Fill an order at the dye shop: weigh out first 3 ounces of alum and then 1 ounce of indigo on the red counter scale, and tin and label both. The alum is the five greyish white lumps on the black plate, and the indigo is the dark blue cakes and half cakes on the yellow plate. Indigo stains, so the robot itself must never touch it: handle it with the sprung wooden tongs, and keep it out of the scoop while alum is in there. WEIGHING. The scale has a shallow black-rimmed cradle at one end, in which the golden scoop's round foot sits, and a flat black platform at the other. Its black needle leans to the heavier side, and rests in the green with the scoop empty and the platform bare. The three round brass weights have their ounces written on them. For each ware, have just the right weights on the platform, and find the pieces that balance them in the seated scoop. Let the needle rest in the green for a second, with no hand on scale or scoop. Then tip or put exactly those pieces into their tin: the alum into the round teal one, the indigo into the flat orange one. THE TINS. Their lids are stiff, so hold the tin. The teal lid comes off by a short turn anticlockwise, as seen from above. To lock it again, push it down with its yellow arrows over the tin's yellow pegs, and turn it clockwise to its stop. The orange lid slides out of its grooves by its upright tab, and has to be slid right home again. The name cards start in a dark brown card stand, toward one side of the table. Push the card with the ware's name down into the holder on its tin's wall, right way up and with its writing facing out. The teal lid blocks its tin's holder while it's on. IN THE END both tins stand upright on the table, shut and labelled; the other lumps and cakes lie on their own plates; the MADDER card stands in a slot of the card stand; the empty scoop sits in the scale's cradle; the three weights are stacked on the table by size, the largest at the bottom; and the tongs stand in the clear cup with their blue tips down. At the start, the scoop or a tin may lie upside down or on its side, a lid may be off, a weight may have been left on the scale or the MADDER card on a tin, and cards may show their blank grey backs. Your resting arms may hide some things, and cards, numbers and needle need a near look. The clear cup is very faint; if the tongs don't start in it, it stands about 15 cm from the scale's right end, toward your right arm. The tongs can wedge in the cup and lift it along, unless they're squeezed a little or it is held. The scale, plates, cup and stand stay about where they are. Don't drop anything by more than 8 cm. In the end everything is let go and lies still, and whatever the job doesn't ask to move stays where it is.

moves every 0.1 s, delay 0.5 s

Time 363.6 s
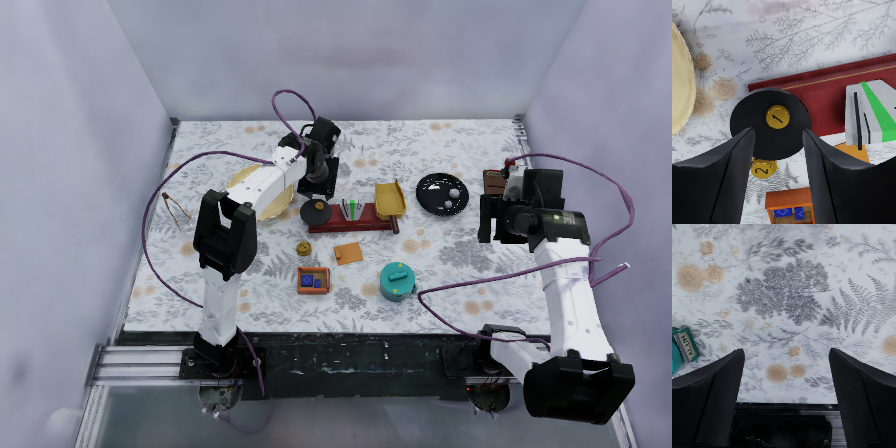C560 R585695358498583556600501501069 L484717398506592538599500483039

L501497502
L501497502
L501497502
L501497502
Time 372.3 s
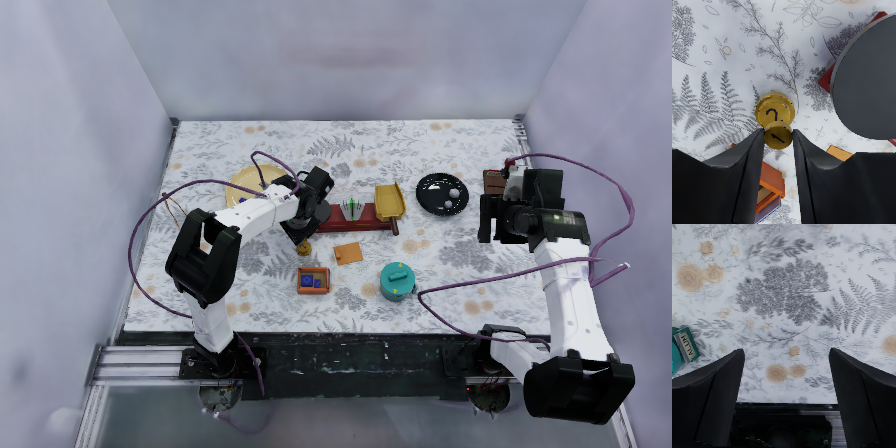C560 R585695358498583556600501501069 L471728372477593529576498565022

L496520494494501501490
L496520494494501501490
L496517494495501501490
L497511496497501500490
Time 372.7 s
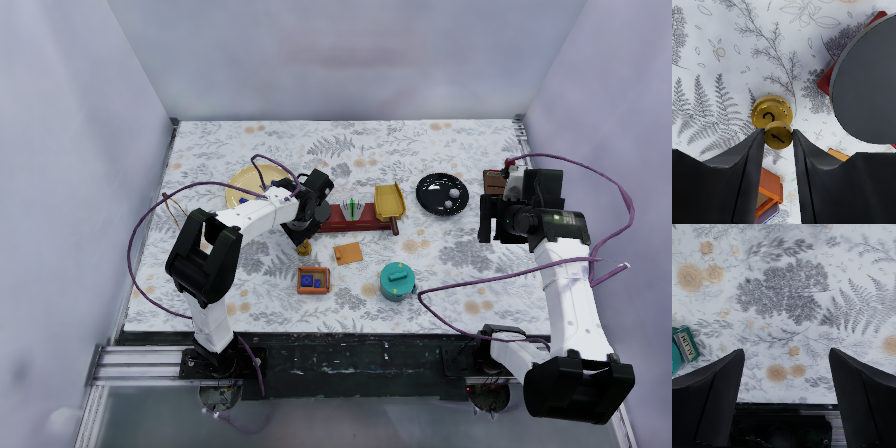C560 R585695358498583556600501501069 L471729372478593530576497565022

L499503499499501499514
L501499502500501499512
L502498502501500499511
L501498501
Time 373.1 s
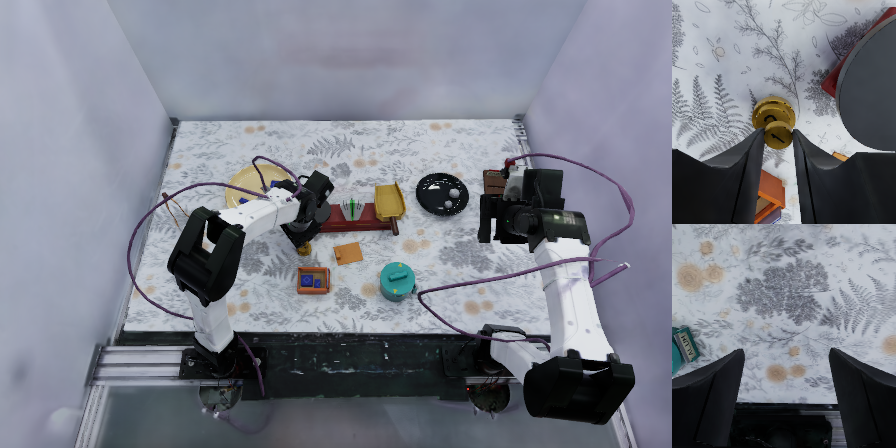C560 R585695358498583556600501501069 L471733371478594527576500564022

L501498501
hold
hold
hold
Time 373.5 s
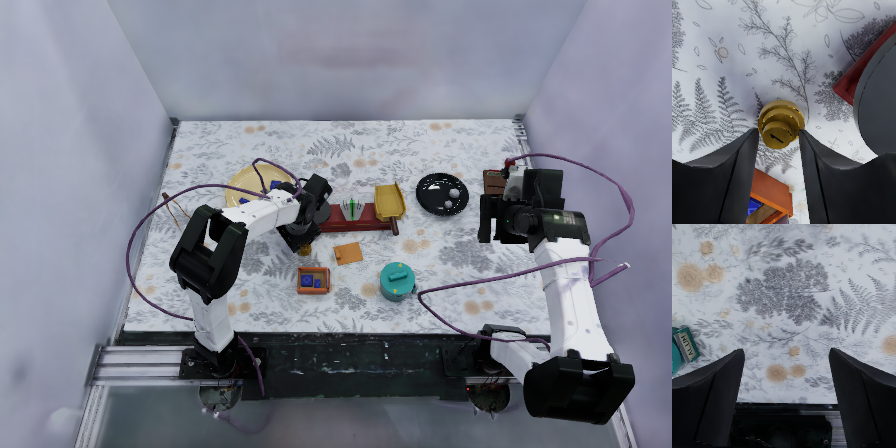C560 R585695358498583556600501501069 L470735371478594526577500564033

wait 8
L504485505502500499500
L507471511505500497500
L509462510506504497500
L508459505507508497500
L508472493507522499500
L508485486508534500500
L514495485511545500500
L518501489513550499500
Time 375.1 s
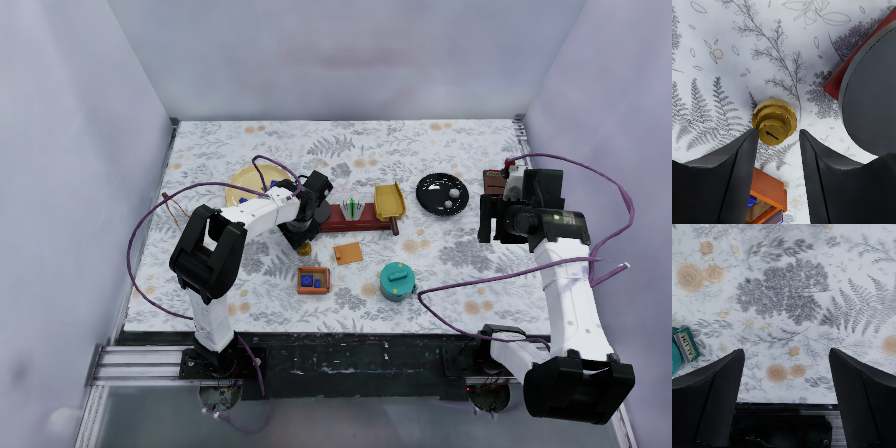C560 R585695358498583556600501501069 L472730374480594529577497564033

L526498498516552496500
L531494504518554494500
L533492505520555493500
L534491504520556493500
